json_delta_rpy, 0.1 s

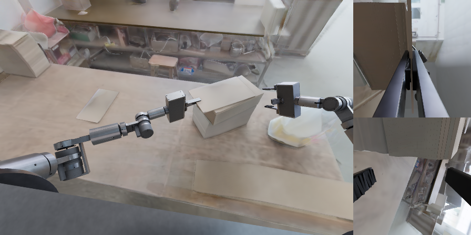R 792 -385 244, 66 47 -59, 48 34 81, 96. L 677 -10 281, 51 -86 0, 0 0 100, 2. Base. Head 8 52. Camera 61 9 900, 62 9 -78, 14 -99 0

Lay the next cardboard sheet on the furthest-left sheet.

{"left": {"position": {"x": -0.6, "y": 0.7, "z": 1.9}, "grip": 0.00}}
